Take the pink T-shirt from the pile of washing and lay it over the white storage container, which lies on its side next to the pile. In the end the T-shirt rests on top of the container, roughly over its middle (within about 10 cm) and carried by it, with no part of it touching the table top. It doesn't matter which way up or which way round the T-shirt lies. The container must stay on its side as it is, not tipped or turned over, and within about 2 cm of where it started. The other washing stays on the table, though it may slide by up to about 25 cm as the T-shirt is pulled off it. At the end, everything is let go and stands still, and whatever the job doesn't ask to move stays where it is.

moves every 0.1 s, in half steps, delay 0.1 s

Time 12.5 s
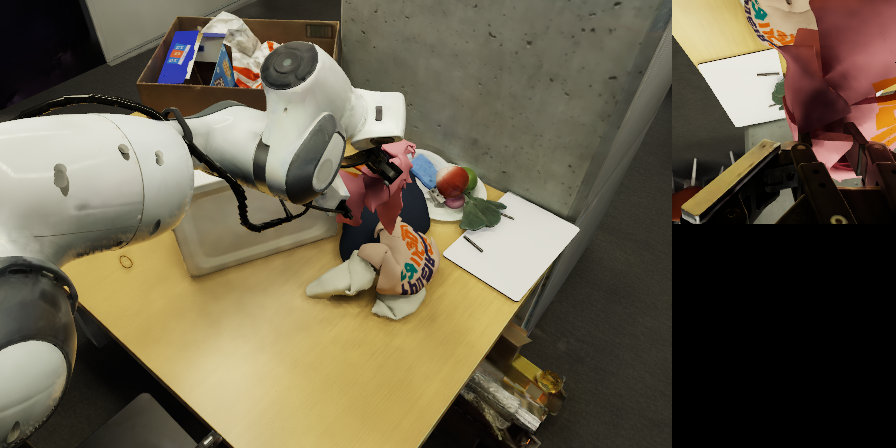C546 R523648422538581544438487577030e434574298

R447432505498490482490
R418406508498488478490
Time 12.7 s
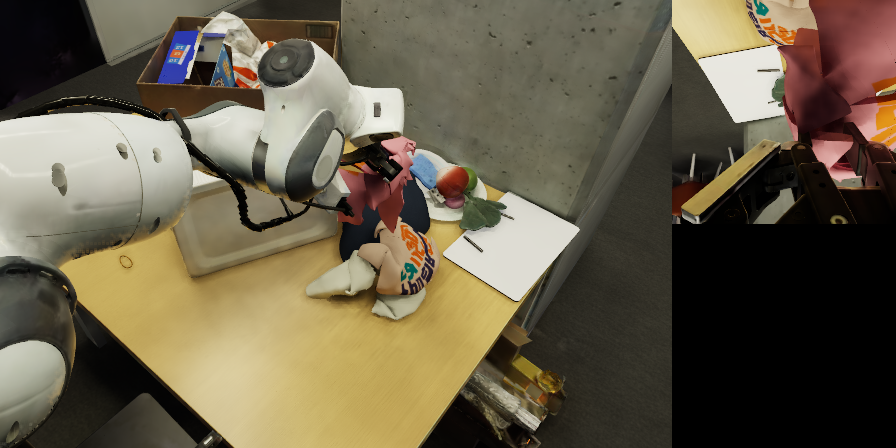C546 R522646423540581544436490576030e433574297

R387396518498486478490
R370400521496486479490
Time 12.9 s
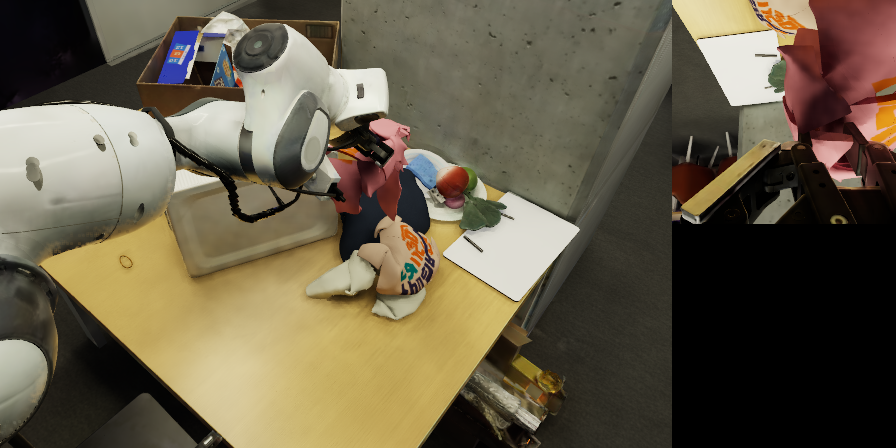C546 R518638426544577545433495574030e431573296

R362422524491488482490
R362438528488492484490
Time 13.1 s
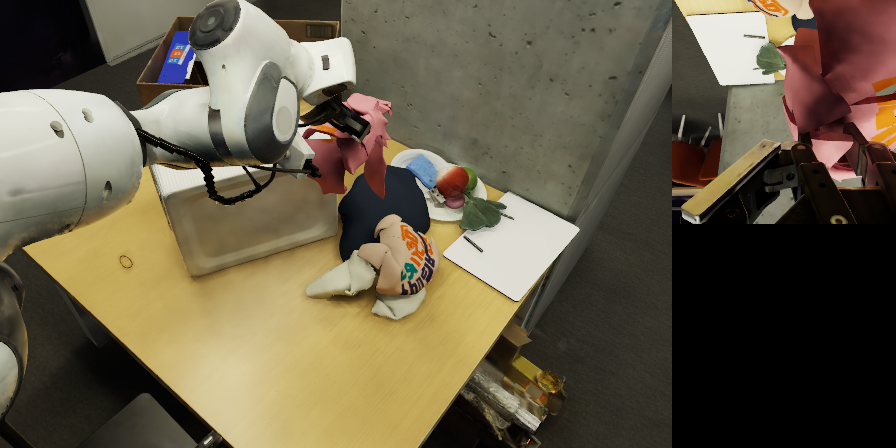C546 R508630430547574547429500571030e427571294

R367454539487494487490
R373460552487496487490
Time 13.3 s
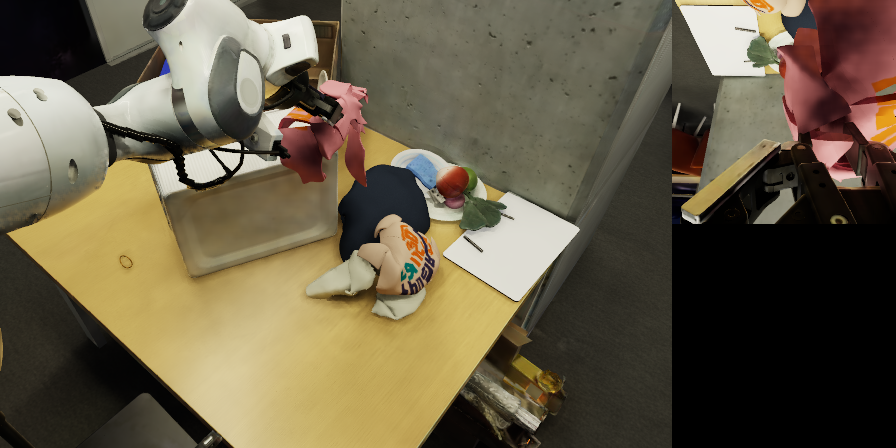C546 R498625433549573547427505568030e424569293

R381468562487498487490
R388476569487498487490
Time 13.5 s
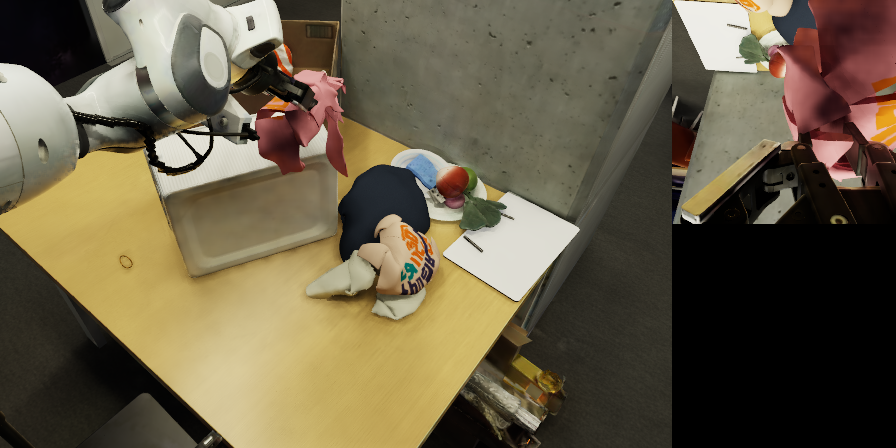C546 R487622437551573546426509566030e421570294

R396482571488500488490
R402486574488500488490
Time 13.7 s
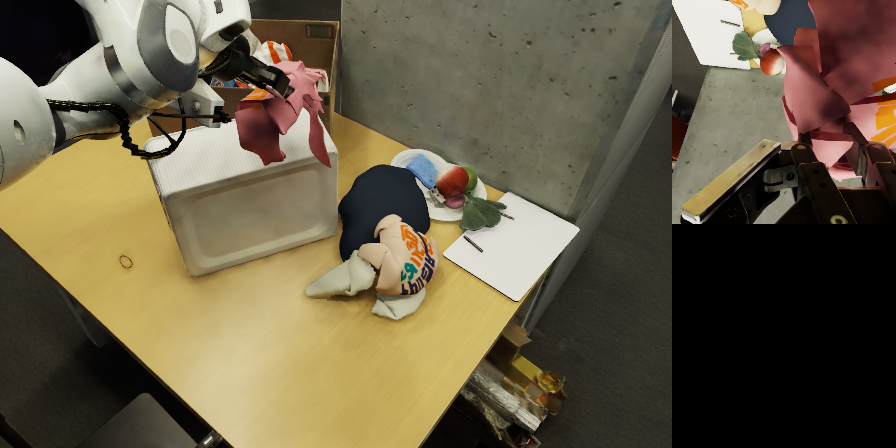C546 R478620442552573545425513565030e419571296

R411488569489500490490
R416488566489500490490
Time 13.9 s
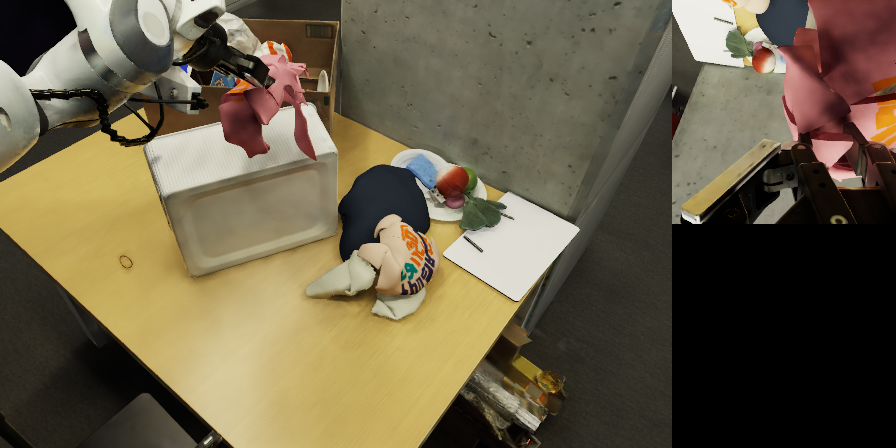C546 R471619447553572544425516564030e416574300

R424498560491502489490
R429506556492502491490
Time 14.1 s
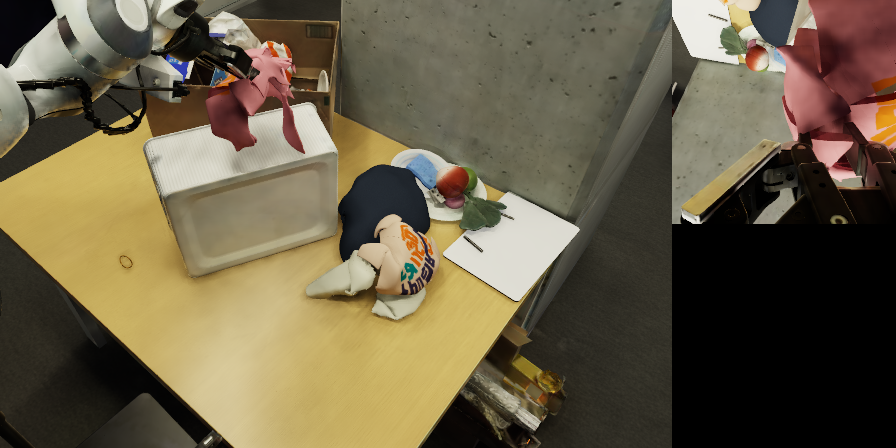C546 R464618452554572543425519563030e414577305

R445526543493502493490
R461542531494502494490
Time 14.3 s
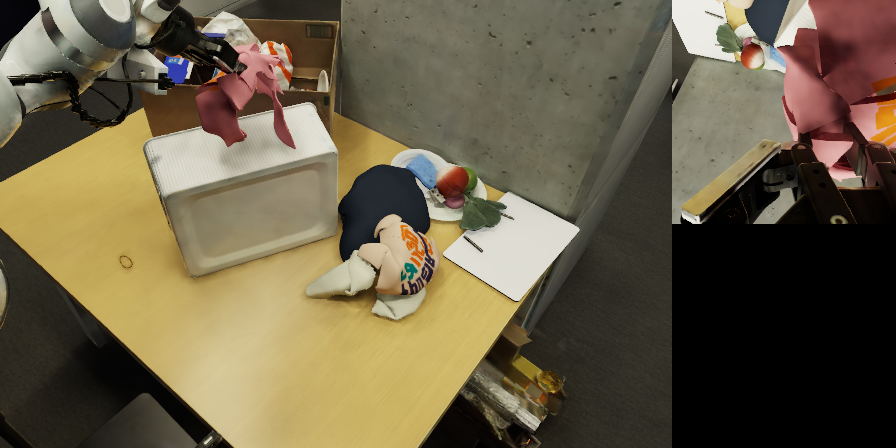C546 R459619456556572542425522562030e413580309

R480550517495502496490
R491552505
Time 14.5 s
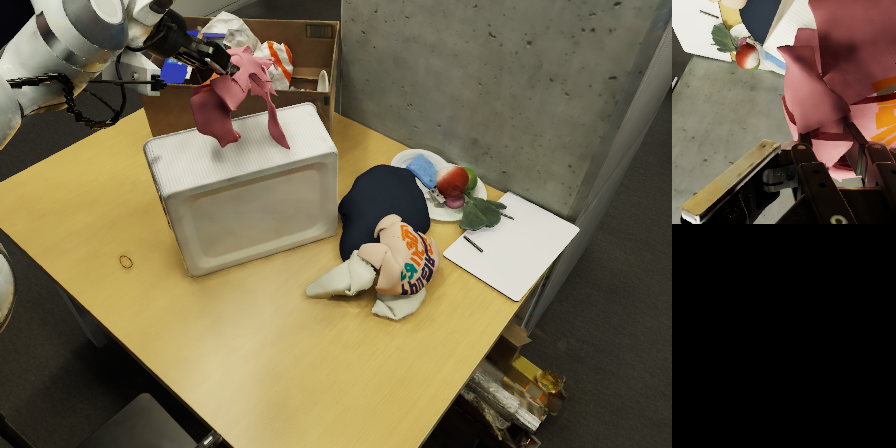C546 R456623459556571541425524562030e411583311

R496544500
R494536499
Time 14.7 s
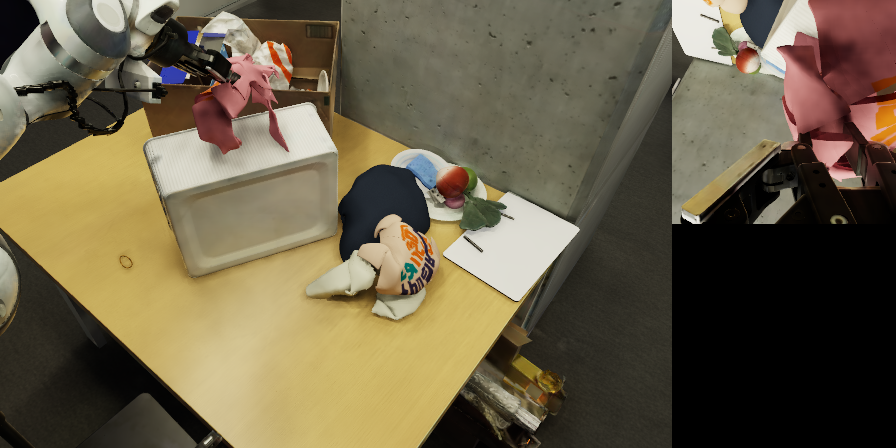C546 R456627459557572540426525562030e411585313

R493528497
R492524495
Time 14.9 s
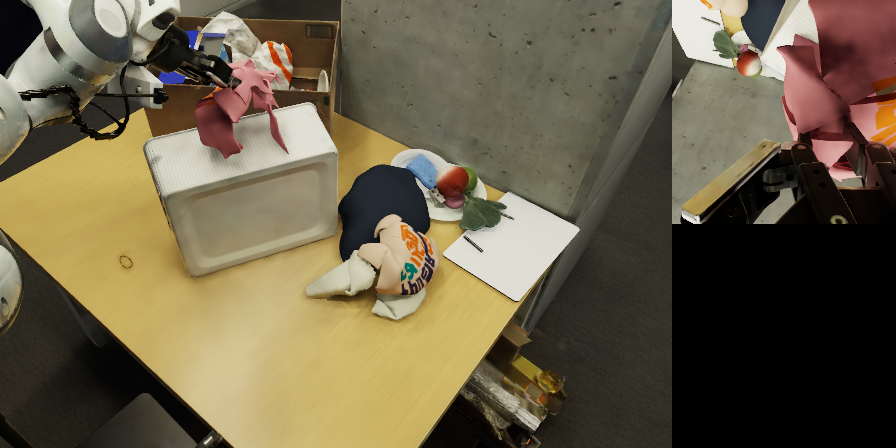C546 R456629459558571539426526562030e411586314

R493518493
R493516493
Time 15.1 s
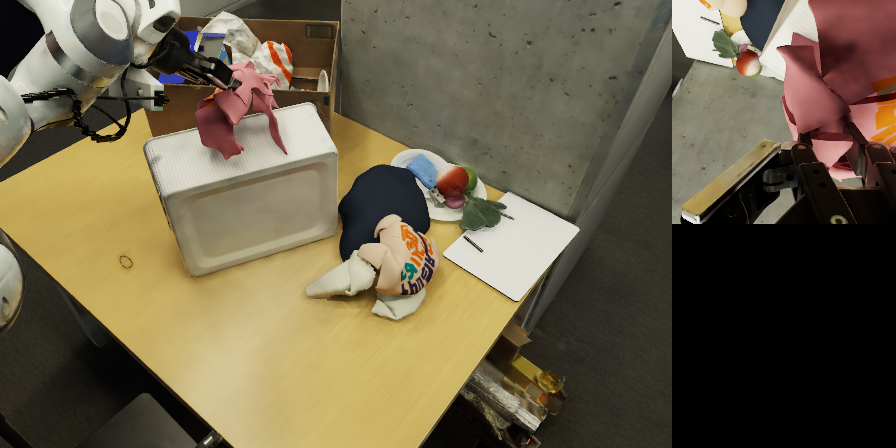C546 R456630460558571540426526562030e411586314

R493514493
R492512491
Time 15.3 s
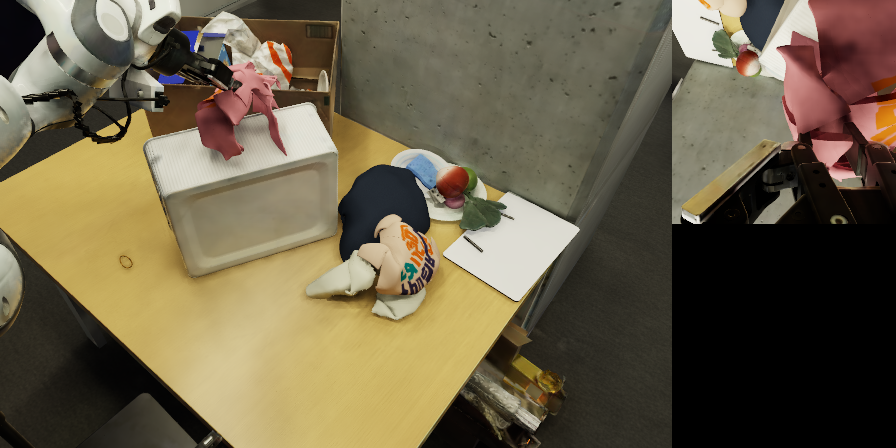C546 R456630460558571540426526562030e411586314

R492512491
R492512491
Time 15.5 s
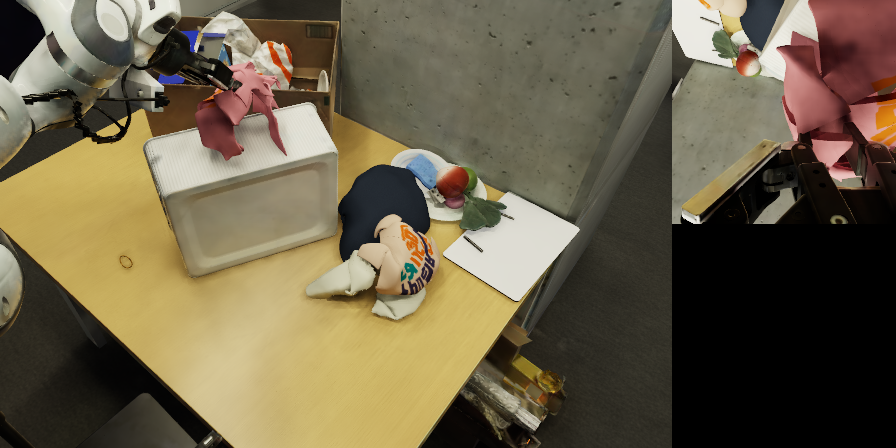C546 R456630460558571540426526562030e411586314

R492510491
R493508488
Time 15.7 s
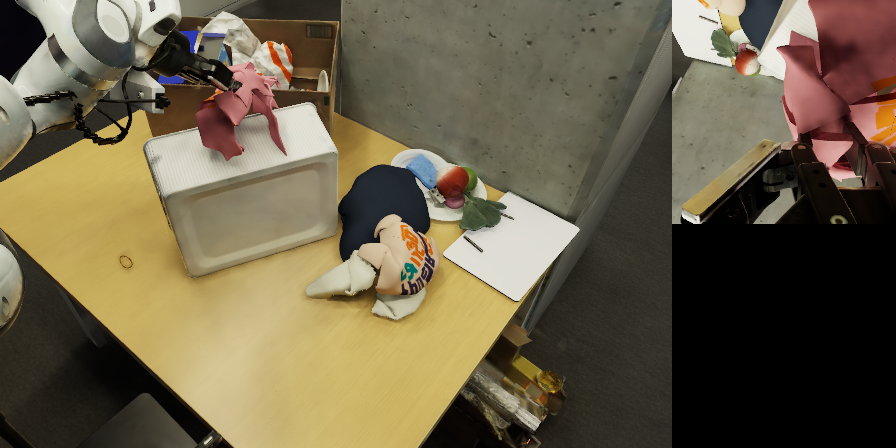C546 R456631460558571540426525562030e411586314

R493508488
R494508490
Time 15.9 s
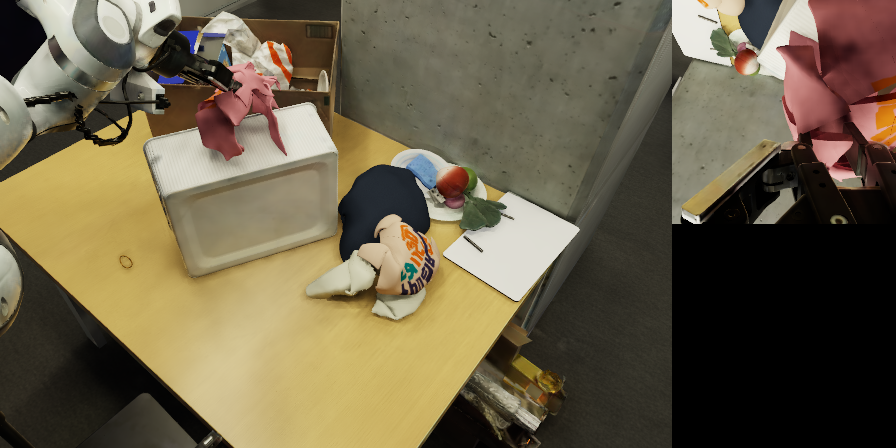C546 R456631460558571541426525562030e411585313

R495508491
R497508495
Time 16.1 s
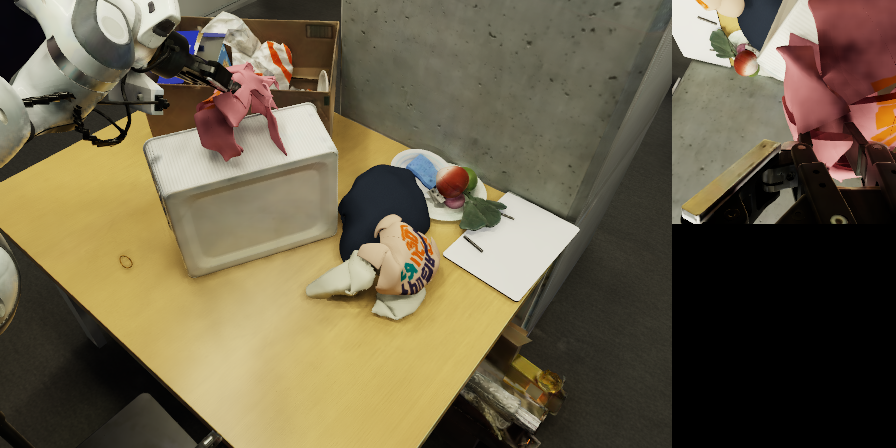C546 R455631459558571541426525562030e411585313

R498506497
hold
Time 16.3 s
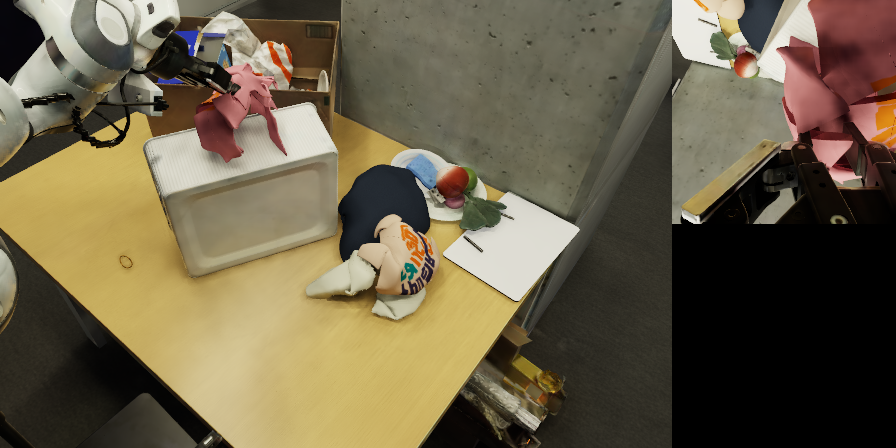C546 R455631459557571540426525562030e411584313

hold
hold
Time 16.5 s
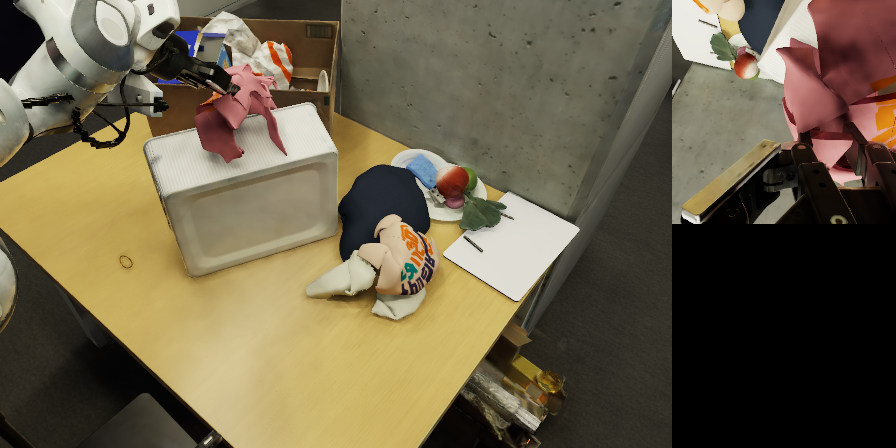C546 R455631459557571540426525562030e411584312

hold
hold
R498500501500500500533
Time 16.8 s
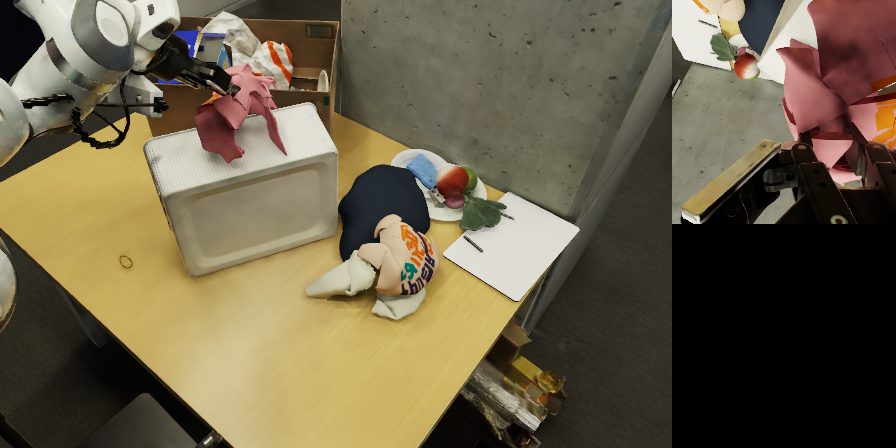C546 R455632459557571540426525562030e411584312

R498498501500500500533
R498498501500500500533
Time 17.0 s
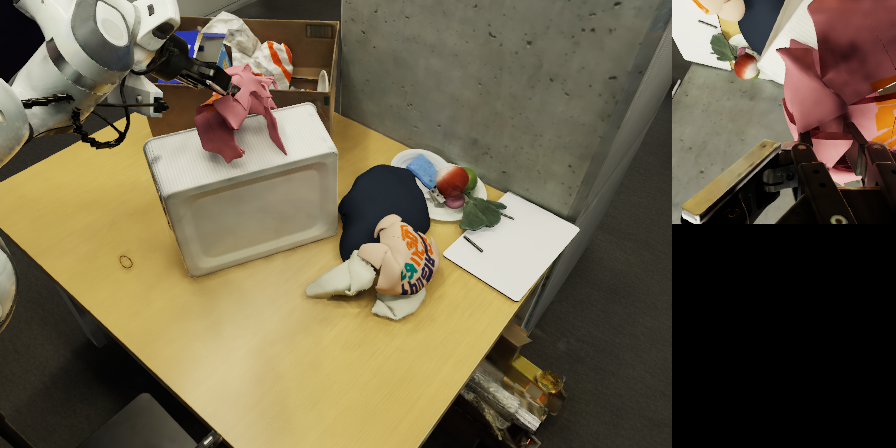C546 R455632459557572540426525562034e410584312

R499494503500502500525
R496480498503502501516
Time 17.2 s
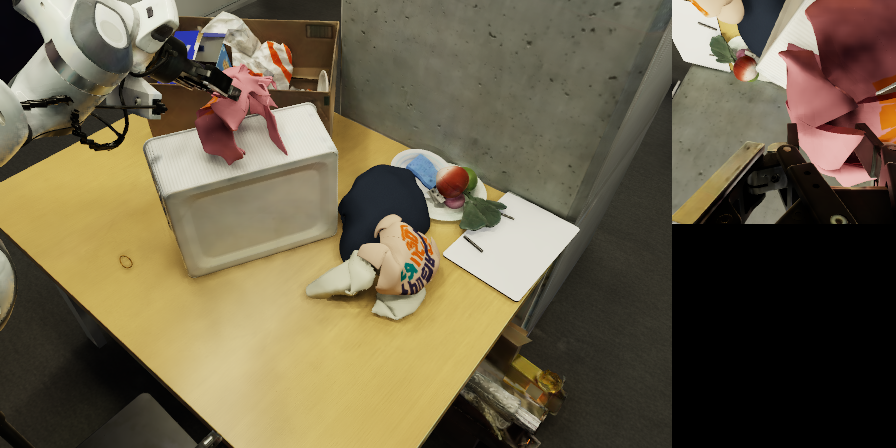C546 R454633458557572540425525562051e410584312

R490470492502502499507
R475452482
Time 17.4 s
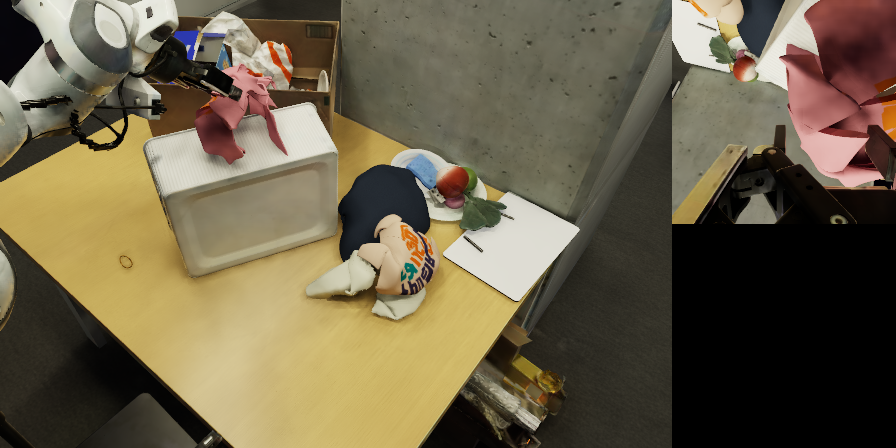C546 R454632458557572540426525562063e410584312

R463438471
R452428457
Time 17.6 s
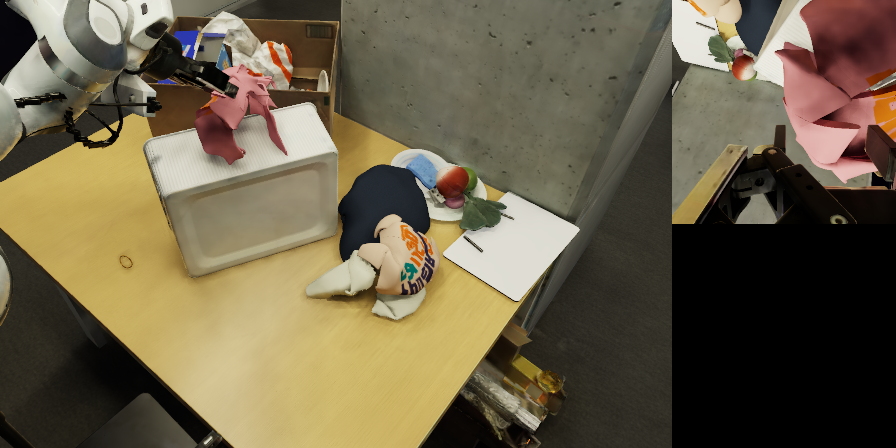C546 R452630458557572540425524562062e410583311

R448422445
R441426431
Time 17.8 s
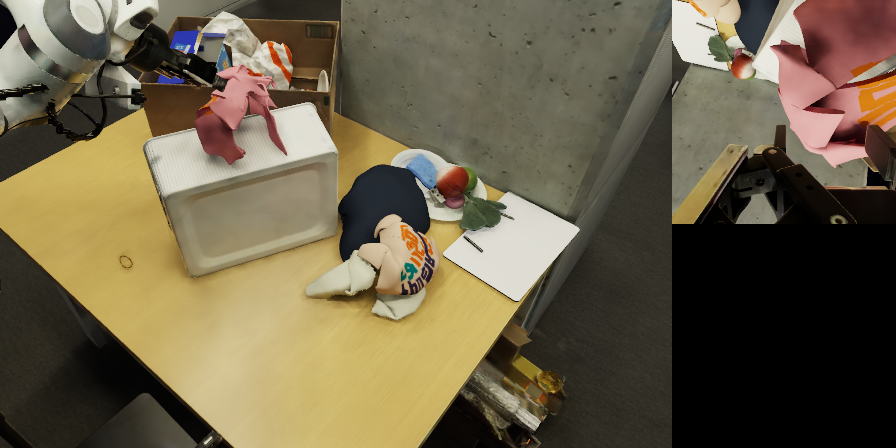C546 R447626456556572540425524562062e408581309

R437430421
R443442422
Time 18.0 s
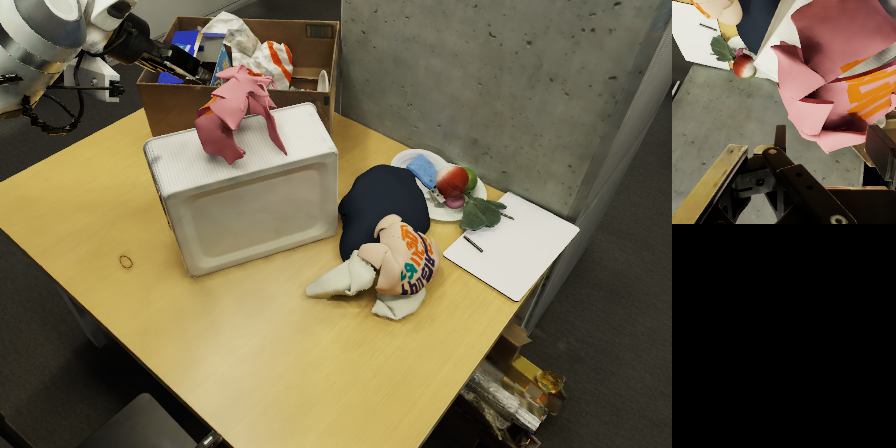C546 R442620452557572540425524562062e407578305

R449450425
R466462441
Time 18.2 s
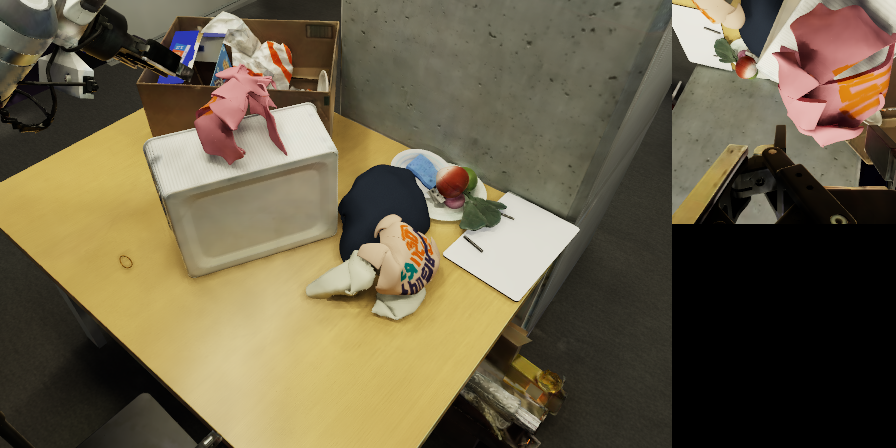C546 R436616447557572540425524562062e406575301

R479470454
R494480471
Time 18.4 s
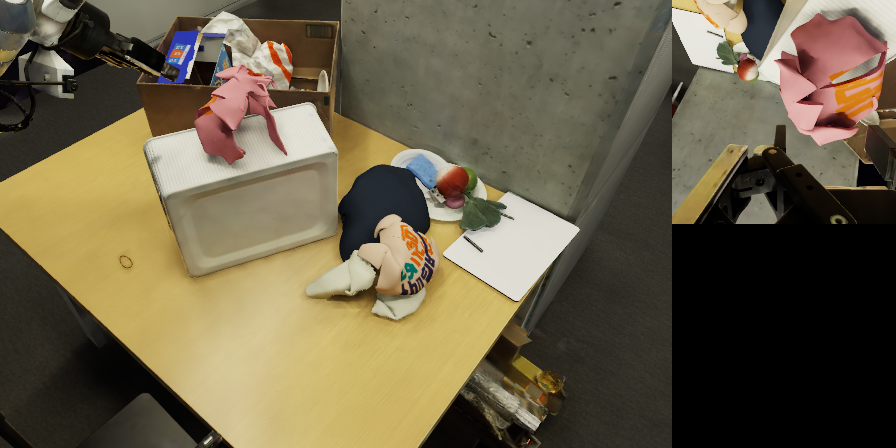C546 R433614443556572540425524562062e406572297

R503486482
R507488489
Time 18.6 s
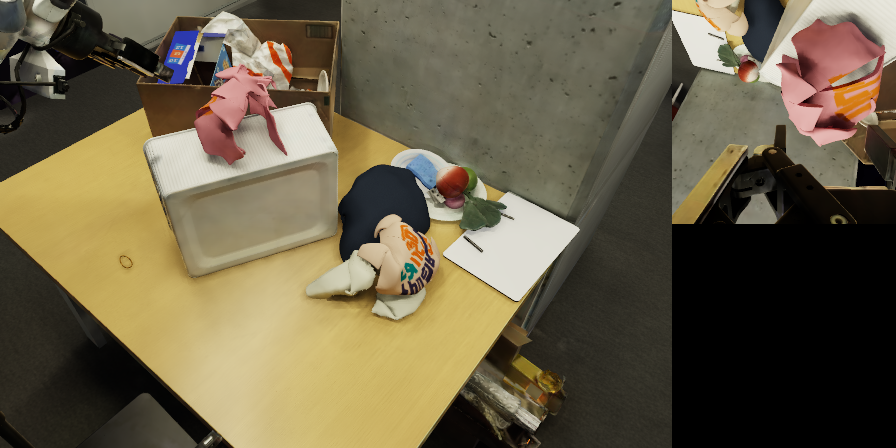C546 R432613442556572540425524562062e406571295

R509486492
R507484493
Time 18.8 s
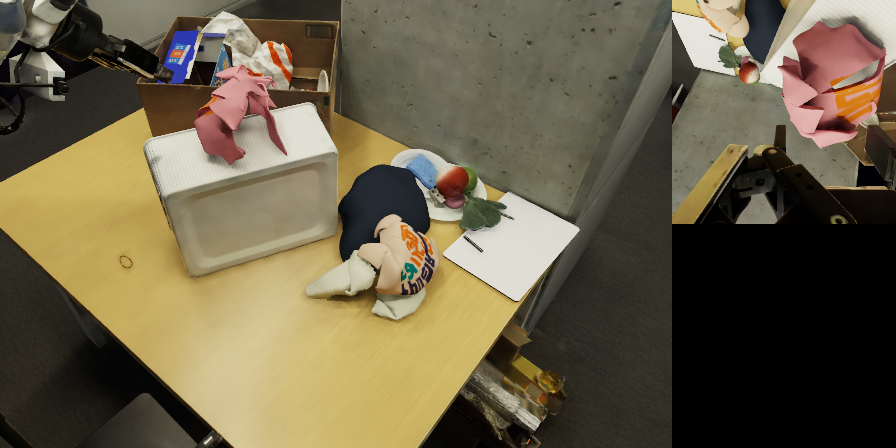C546 R432614441556573540425524562062e406571295

R506484494
R504486495
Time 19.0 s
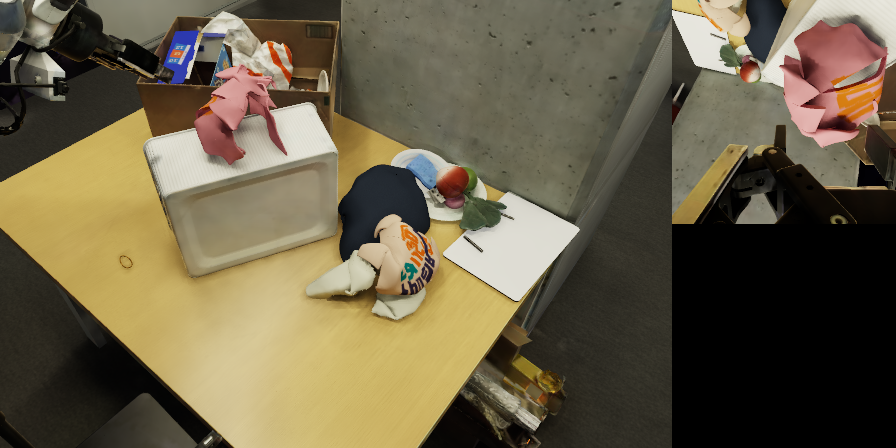C546 R432613441557572540426525562062e406571295

R502490496
R503496498
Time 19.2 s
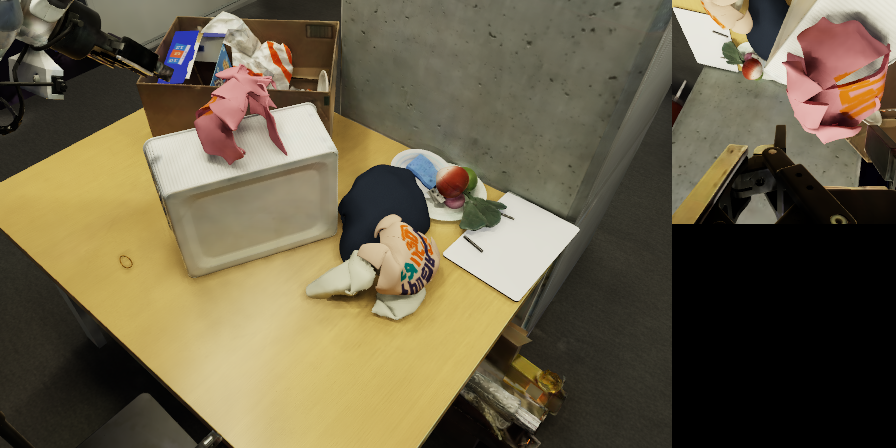C546 R432612440558571540426525562062e406570294

hold
R503502501
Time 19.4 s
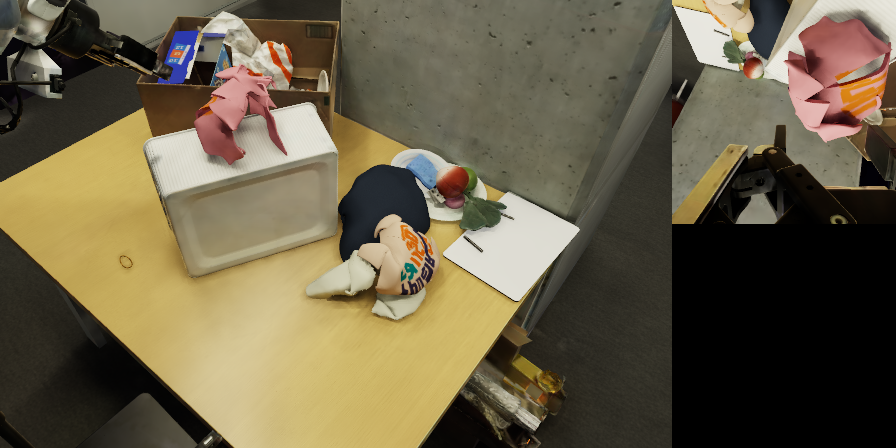C546 R432611440558571540426525563062e406570294

hold
hold
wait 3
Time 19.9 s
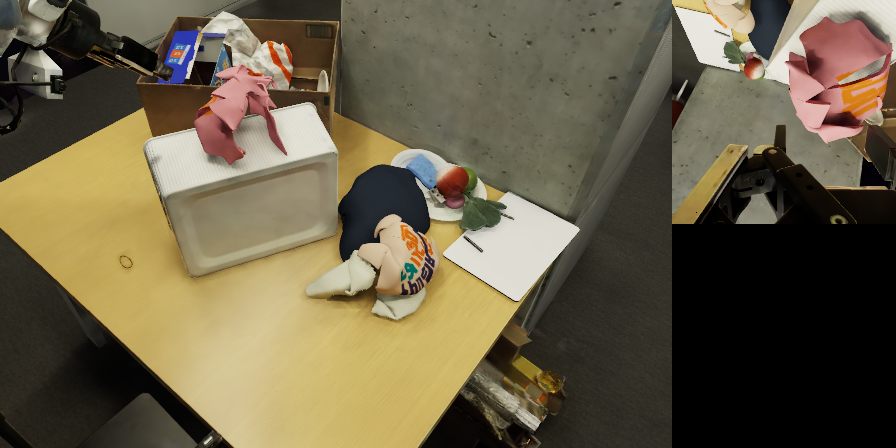C546 R433612440558571540426525563062e406570294

hold
hold
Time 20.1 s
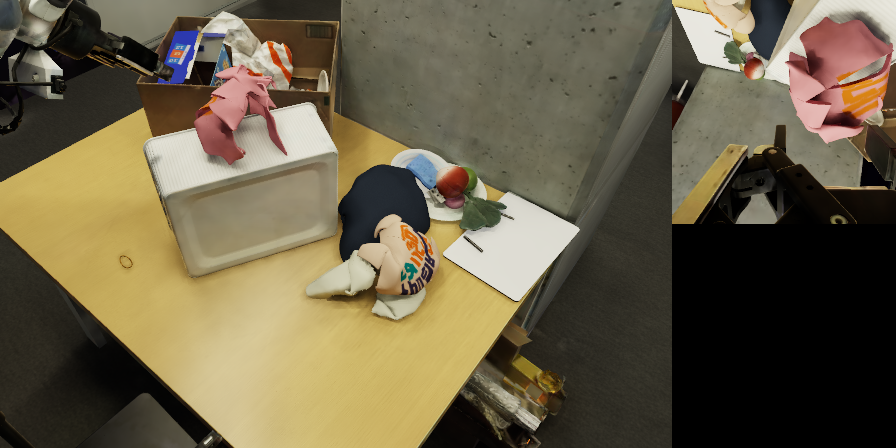C546 R433612440558571540426525563062e406570294

hold
hold
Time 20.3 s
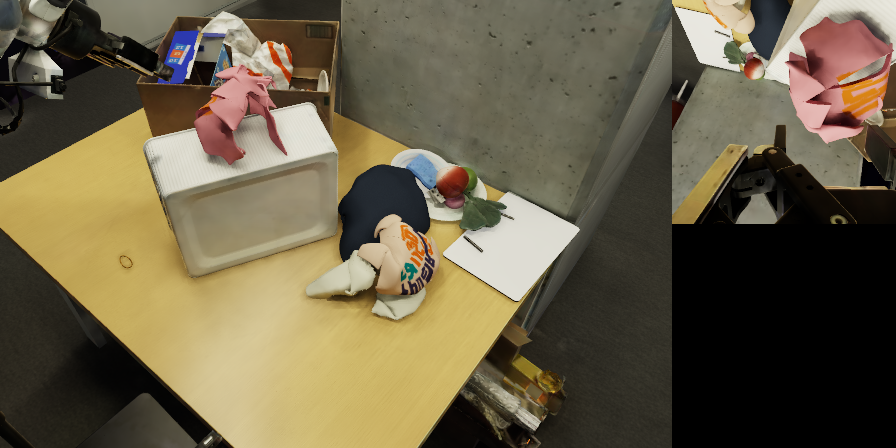C546 R433612440558571540426525563062e406570294

hold
hold
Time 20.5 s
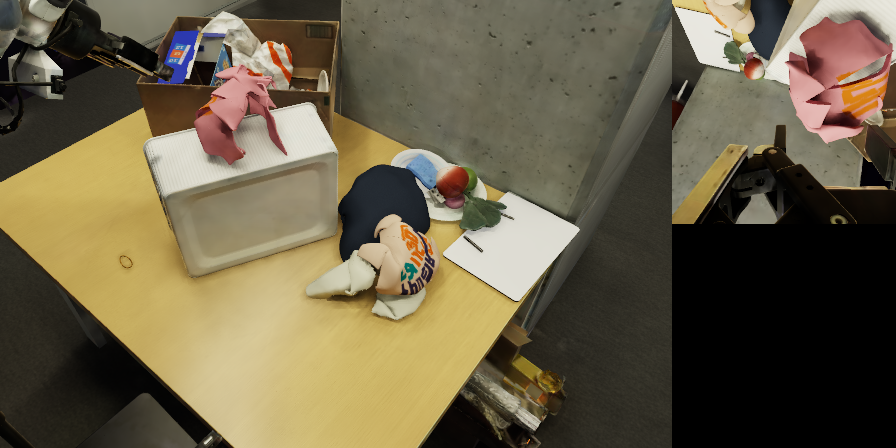C546 R433612440558571540426525563062e406570294

hold
hold
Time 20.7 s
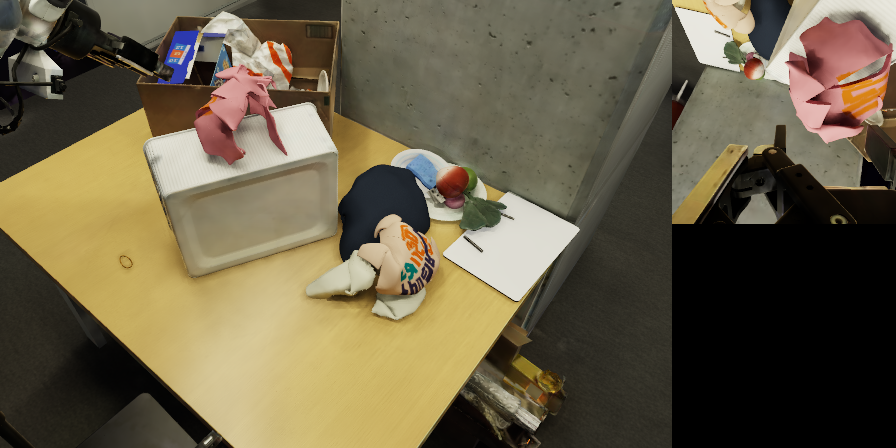C546 R433612440558571540426525563062e406570294

hold
hold
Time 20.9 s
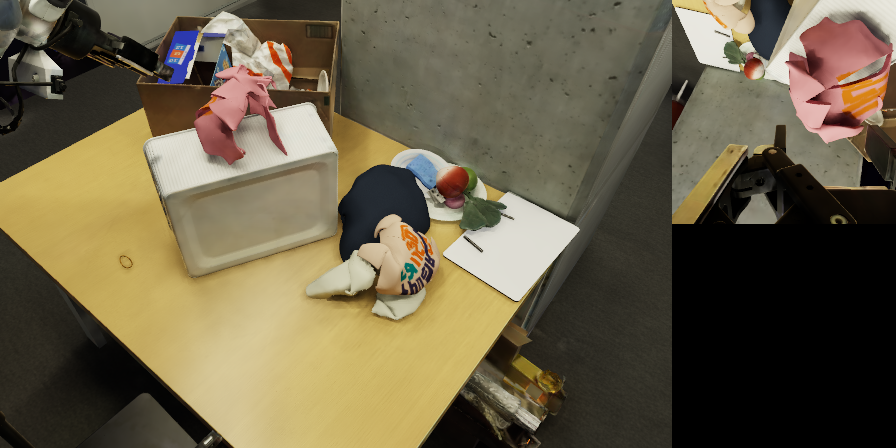C546 R433612440558571540426525563062e406570294

done
